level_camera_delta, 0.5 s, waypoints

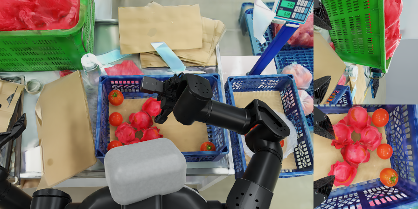R 6 1021 400, -35 93 5, 11 -1 99, 77. L -487 888 356, 33 26 91, 94 -1 -34, 92. Camera 1397, 1 92 38, 100 -1 0

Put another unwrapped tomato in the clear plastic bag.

R348545493494516508501
